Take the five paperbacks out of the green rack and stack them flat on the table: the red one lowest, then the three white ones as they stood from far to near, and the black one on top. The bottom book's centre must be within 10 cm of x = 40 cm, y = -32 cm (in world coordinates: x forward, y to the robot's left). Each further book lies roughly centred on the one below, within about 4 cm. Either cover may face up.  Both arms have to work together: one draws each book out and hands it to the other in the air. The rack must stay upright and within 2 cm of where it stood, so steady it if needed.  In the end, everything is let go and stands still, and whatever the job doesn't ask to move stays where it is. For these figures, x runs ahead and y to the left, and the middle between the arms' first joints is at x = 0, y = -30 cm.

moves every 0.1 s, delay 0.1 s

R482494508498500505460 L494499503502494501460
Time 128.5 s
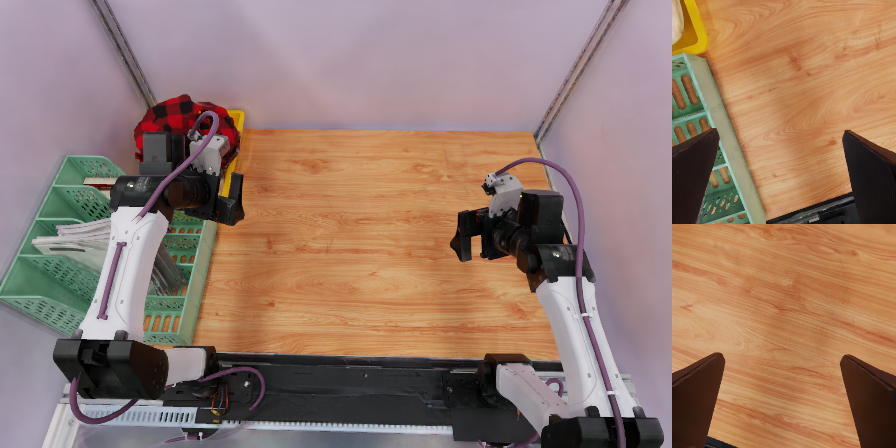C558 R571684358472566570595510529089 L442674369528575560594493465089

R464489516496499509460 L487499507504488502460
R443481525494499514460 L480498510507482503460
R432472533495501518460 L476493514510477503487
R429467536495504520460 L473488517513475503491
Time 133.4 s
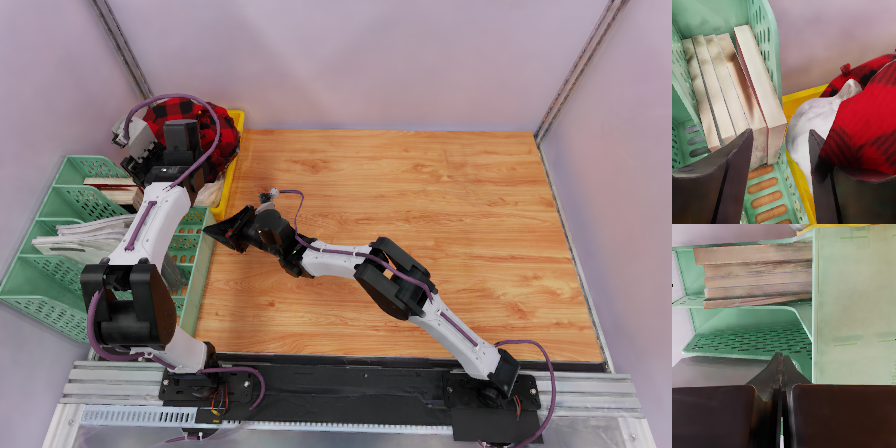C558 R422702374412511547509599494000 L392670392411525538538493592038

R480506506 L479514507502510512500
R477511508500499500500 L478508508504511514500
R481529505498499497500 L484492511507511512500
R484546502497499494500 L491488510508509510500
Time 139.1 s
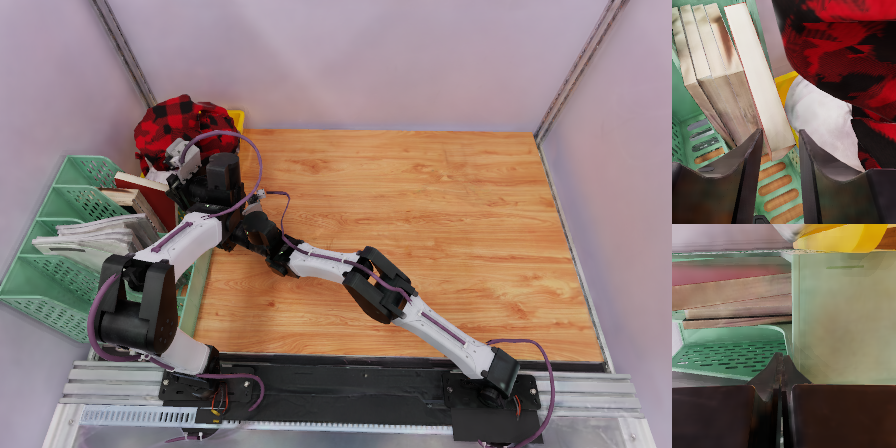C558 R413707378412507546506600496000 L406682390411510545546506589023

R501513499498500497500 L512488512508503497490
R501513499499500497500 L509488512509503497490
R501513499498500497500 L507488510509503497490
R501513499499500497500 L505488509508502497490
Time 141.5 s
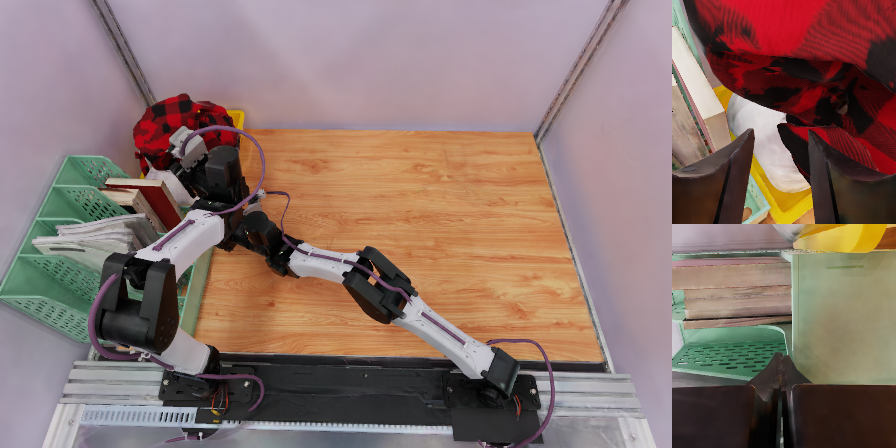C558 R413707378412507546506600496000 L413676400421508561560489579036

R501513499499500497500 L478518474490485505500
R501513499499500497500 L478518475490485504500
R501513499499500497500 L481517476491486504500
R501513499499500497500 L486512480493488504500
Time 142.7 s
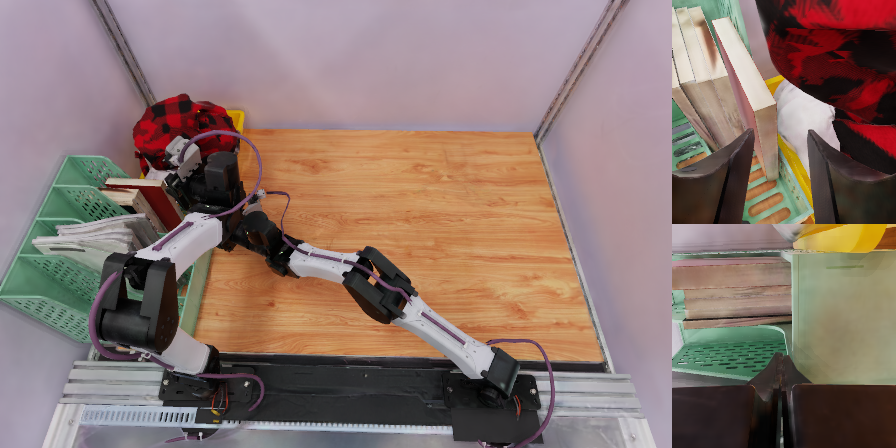C558 R413707378412507546506600496000 L407680393413509549549500587036

R501513499499500497500 L502499503
R501513500499500497500 L502499503
R501513499499500497500 L501500502
R501513499499500497500 L501501501
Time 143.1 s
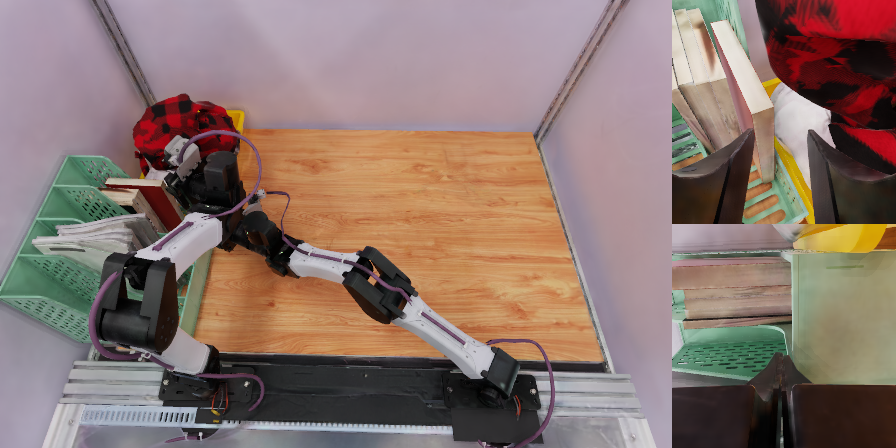C558 R413707378412507546506600496000 L407680393413508549549497587036

R501513499499500497500 L501502501
R501513499499500497500 L501502501
R501513499499500497500 L491510498498498496500
R501513499499500497500 L482519495497496492500
R501513499499500497500 L476522496497495490500
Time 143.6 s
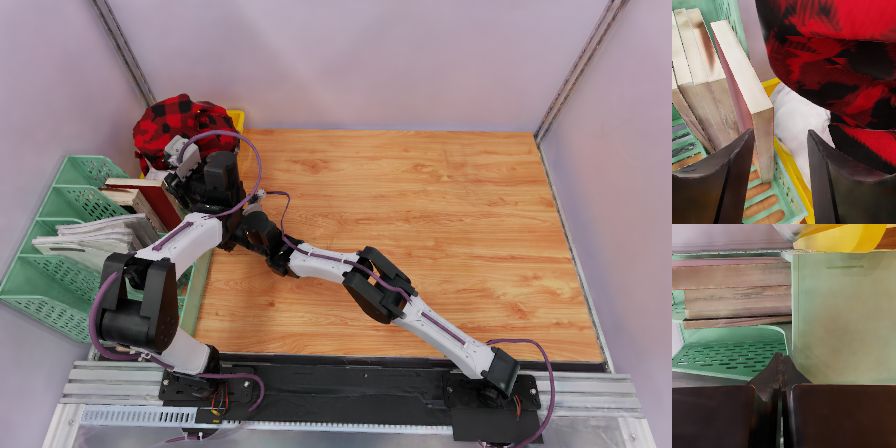C558 R413707378412507546506600496000 L406680393413509548548497588036

R501513499499500497500 L473519499498496490500
R501513499499500497500 L477513505500497491500
R501513499499500497500 L480508510501499492500
R501513499499500497500 L488503510502500494500
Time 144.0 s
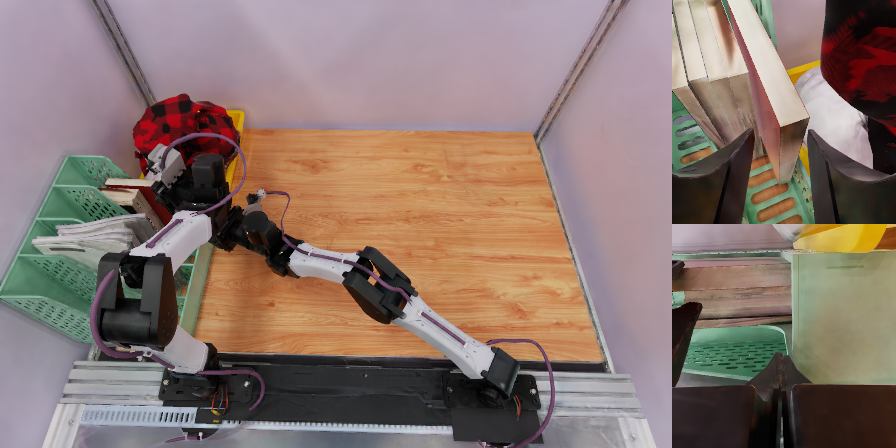C558 R413707378412507546506600496000 L398687391411517543543497590036

R501513499499500497500 L493499508502500496500
R501513499499500497500 L499496506502500498500
R501513499499500497500 L500494506503500498500
R501513500499500497500 L499493505503500498500
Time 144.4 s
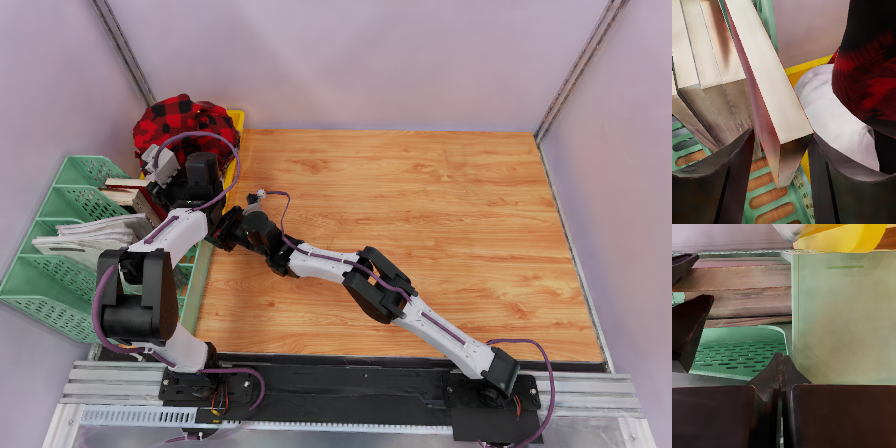C558 R413707378412507546505600496000 L395689392412520543543497590036

R501513499499500497500 L499493505503500498500
R501513499499500497500 L499493504
R501513499499500497500 L499496502
R501513499499500497500
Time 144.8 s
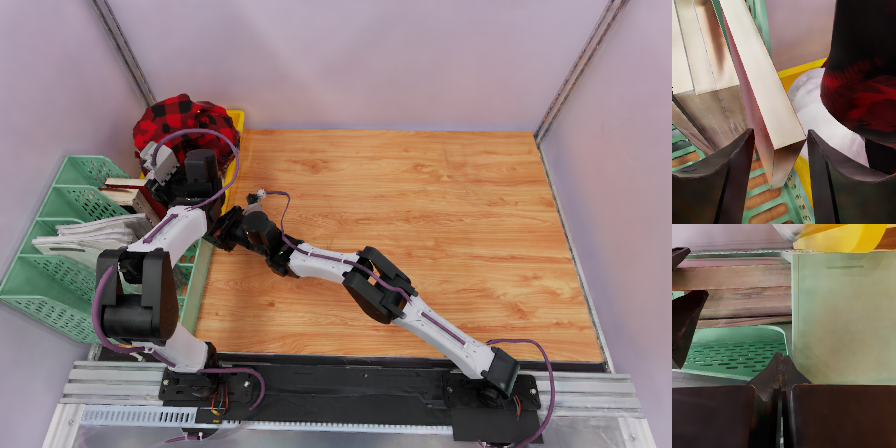C558 R413707378412507546505600496000 L396688394412520543543494590036

R501513499499500497500
R501513499499500497500
R501513499499500497500
R501513499499500497500
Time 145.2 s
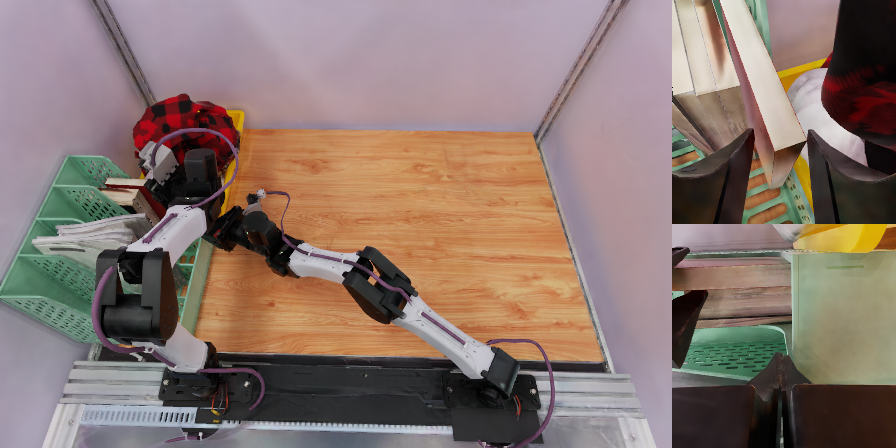C558 R413707378412507546505600496000 L395688394412521543543494590036

R501508499499500497540 L500499499500500501465
R501503499499500497540 L500498499500500501465
R501500499498500496540 L501498498500497500474
R501511499497500491521 L503497498500495499474
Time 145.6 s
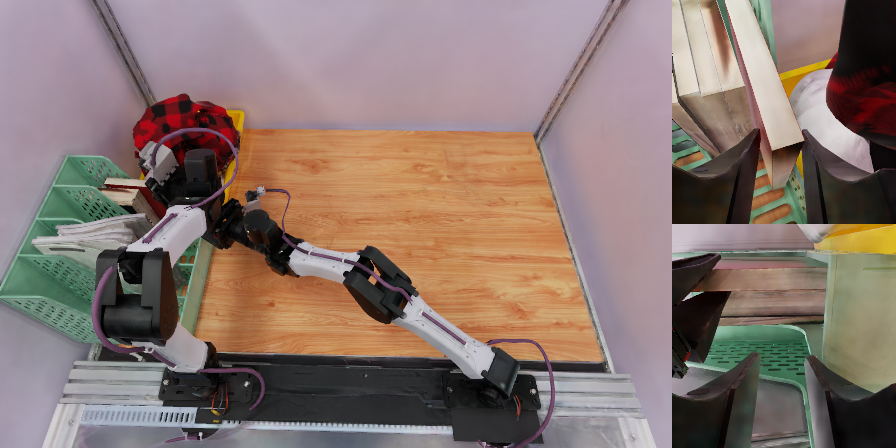C558 R413702378411501546500600498037 L395688393411520542542496591027

R501509499496500491517 L509495497499489499474
R501509499496500490510 L514493498499484499476
R501513499496500490500 L521489495499482500477
R502513499497500491500 L528485490499482501477
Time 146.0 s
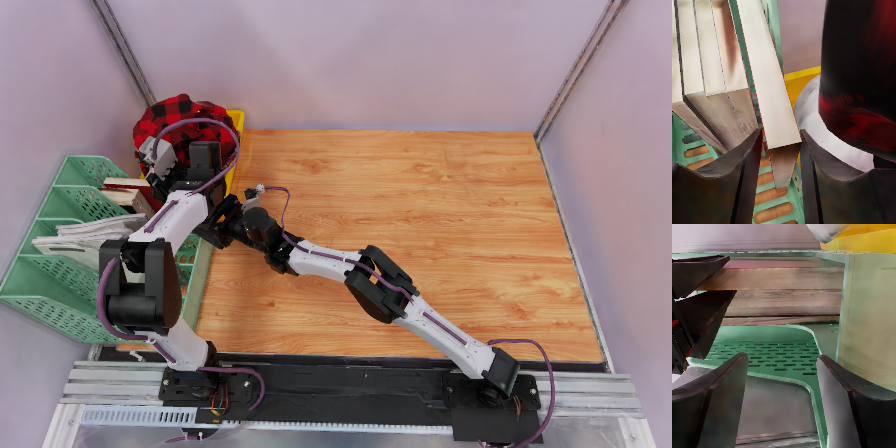C558 R413700378412501547501600498053 L395687393408523531532499595024

R502513499497500491500 L532479481500489503490
R502513499497500492500 L532473475501494504490
R505505496497500492500 L526463473501499507490
R508497495497500492500 L516453475499502510490
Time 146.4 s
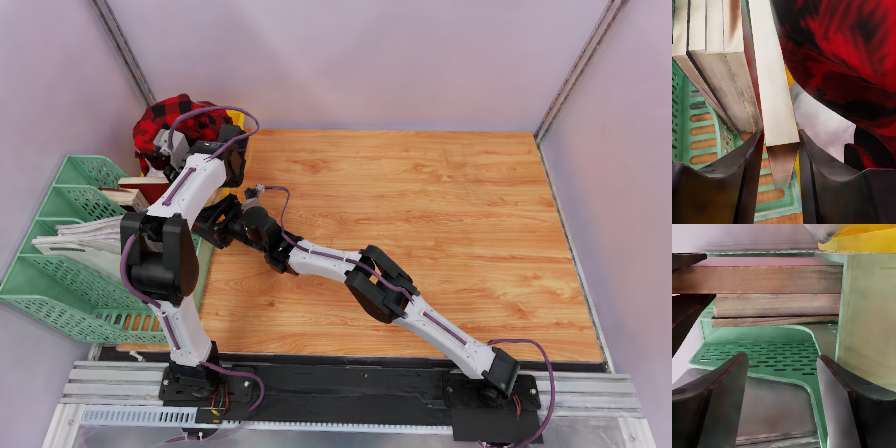C558 R413701378412502547501600497053 L405685393406528522522499598022

R517494490497499492500 L508446479499504513480
R524490486498499493500 L506439483500506514481
R535486480504500494500 L508432485502509514482
R541481478510501495500 L509425485503510514490
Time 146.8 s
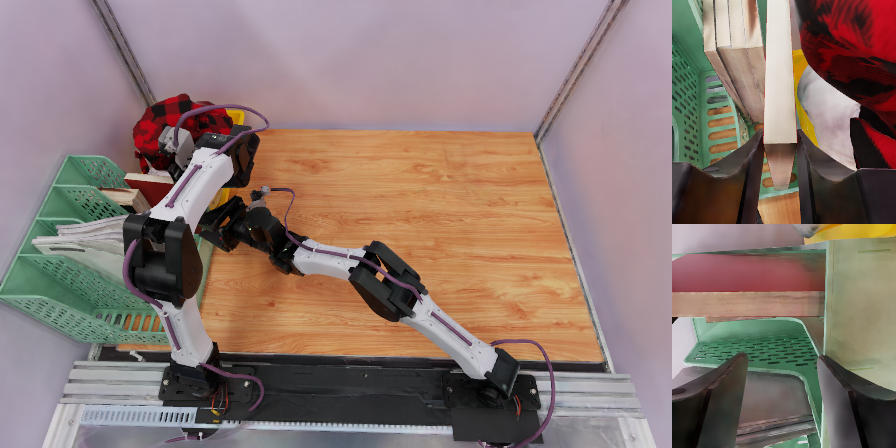C558 R418702376413510547508599494054 L409679389407528523525503597020

R548478476520503494500 L511423484504511513490
R545437479532504503500 L512425484505510512490
R541393484543505510500 L515433481505511511490
R541395485547506509500 L518438478504511509490
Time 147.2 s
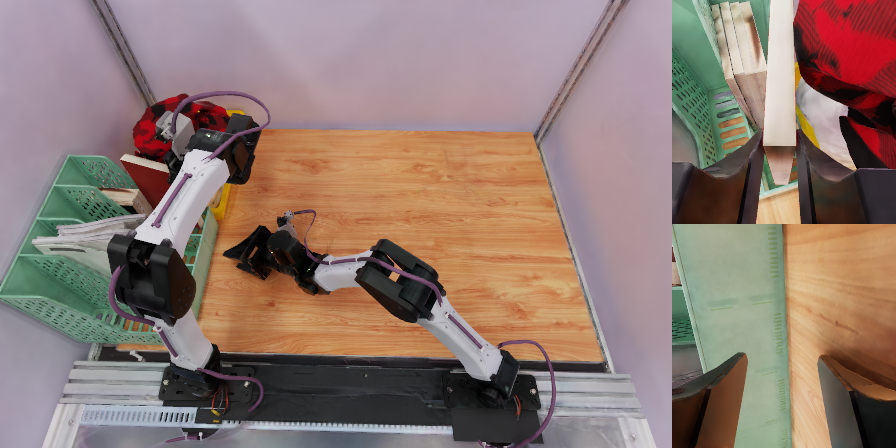C558 R436724365419533547536593497055 L413665386409525533535504594019

R539395489548507509500 L523447471503515507490
R539396492549508509500 L525454466501516506490
R539396494548509509500 L530470468499519504490
R539396494548509509500 L535485475497521503490
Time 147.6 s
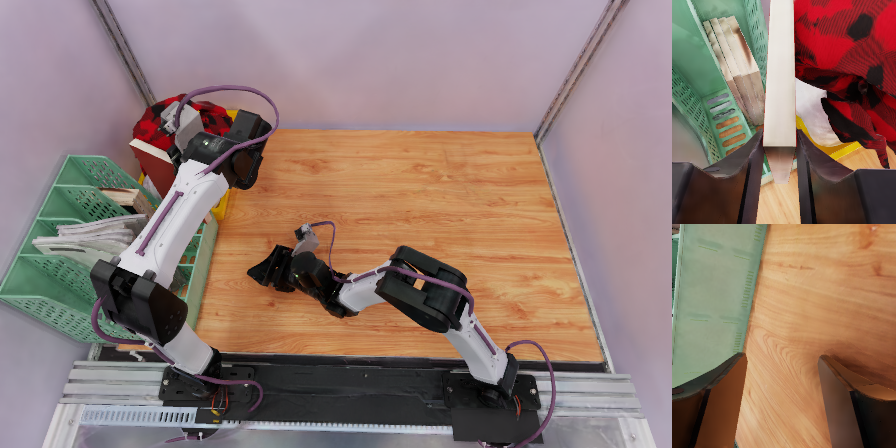C558 R453724355423532556552581525055 L423653381416525549550501586019

R537396495547509509500 L539502486495522503490
R536396495546510509500 L544510496495522501490
R525395504546511509500 L547513504497522499490
R515396511545512508500 L548512508499522496490
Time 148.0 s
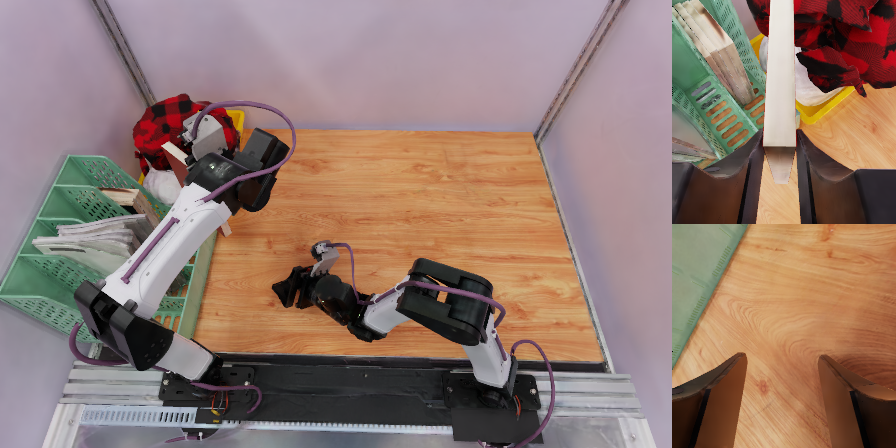C558 R469723348429527565566557549055 L436656376430531565569506572019

R494398528544513507500 L541509509501519496490
R482402538542513504500 L535505510502516496490
R466403549541514503500 L521496507504510498490
R455407555539514501500 L511490504506506499490
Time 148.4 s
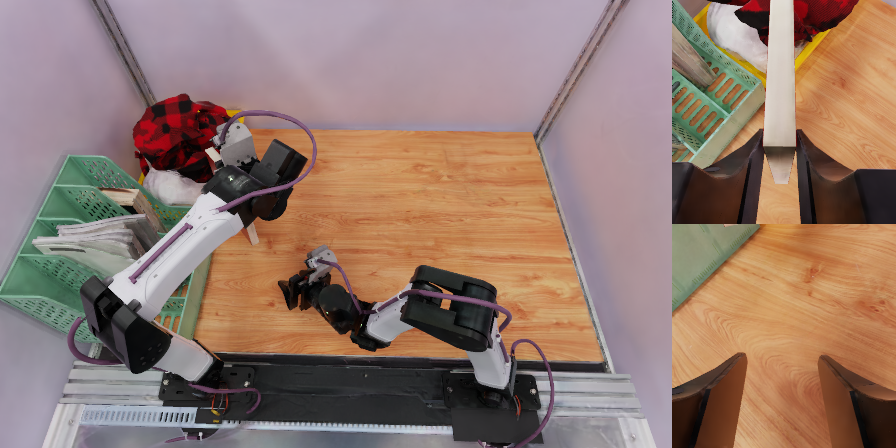C558 R470716352435515575576525561055 L449663378446540574582506557019

R456415556533513502500 L503488501506502501490
R462419555528511504500 L500488500506501502490
R470423551520509508500 L499487499506500502490
R476424550516507511500 L498487499506500501490
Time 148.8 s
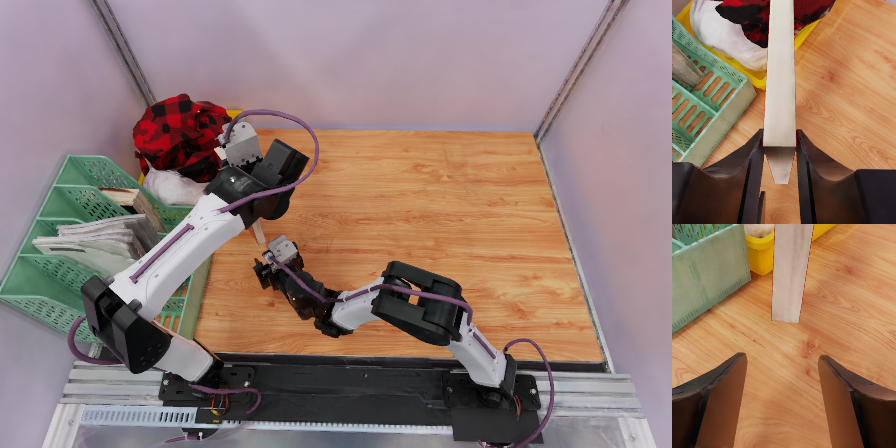C558 R456711365441504580580497559055 L452664379449541576584505554019

R487427539512506515500 L498487499506499501490
R493429526510504517500 L496488499506499501490
R497430515508502519500 L495491499505498502490
R496428511508501521500 L495495500503498502490
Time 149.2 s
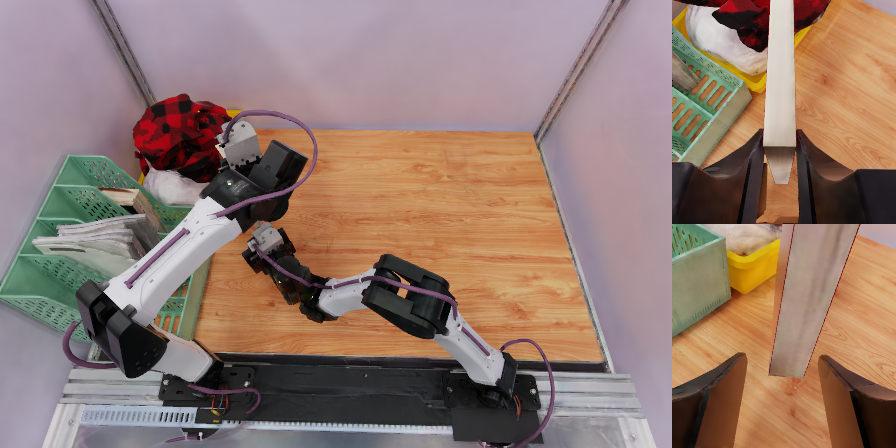C558 R452711373444505583582488556055 L452661379451538578585502552019

R495427510508501522500 L497498501501498502490
R495425511509501523500
R495427510508501522500
R497433508508501521500
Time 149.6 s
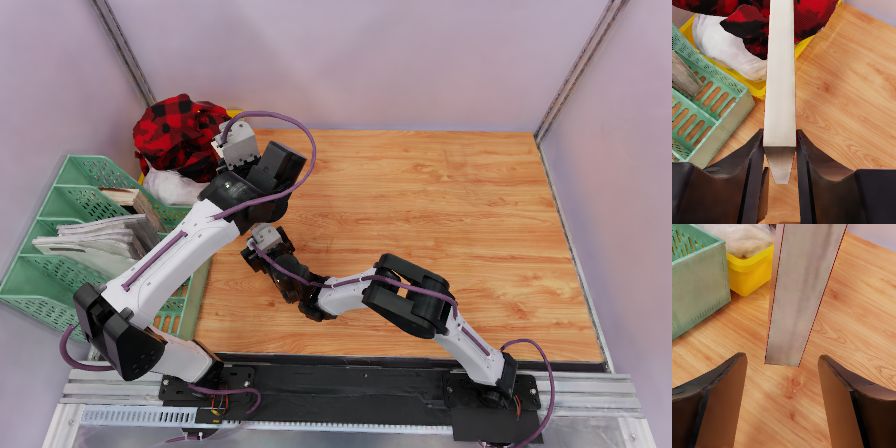C558 R452709374444503583582488555055 L451660379449535578584502554019

R499443504507500518500 L501502501
R499456500505500515500 L501502501
R499474498503499510500 L501502501
R499490499501499506500 L501502501
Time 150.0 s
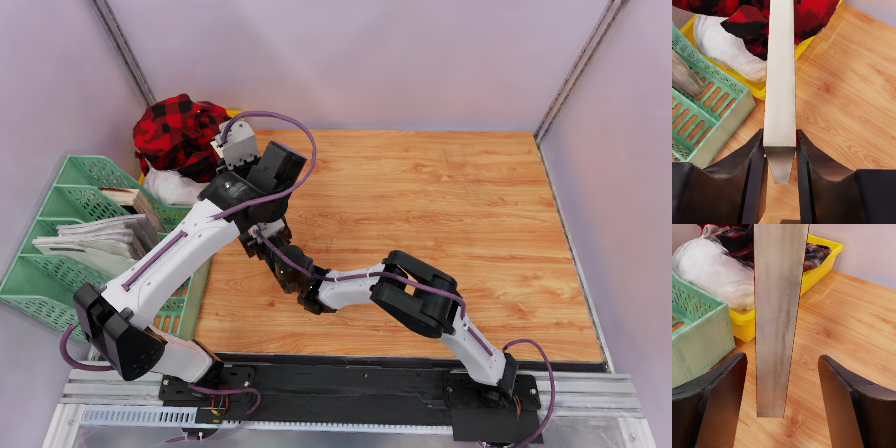C558 R451695376446491584584496554055 L451660379449535578584502554019

R499501499
R499505499
R500507499
R500508499
